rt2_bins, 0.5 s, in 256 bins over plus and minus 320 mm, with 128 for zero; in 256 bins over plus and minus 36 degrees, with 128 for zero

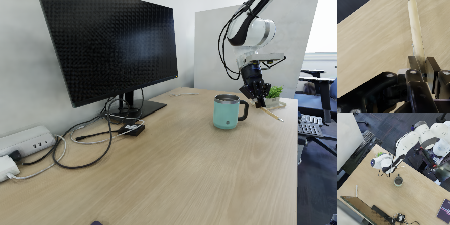R 526 -84 65, -56 23 -80, 35 94 3, 14. Camera 186 539 302, 80 -46 -38, -52 -85 -5

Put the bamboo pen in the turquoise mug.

0 138 143 156 113 60 156 255
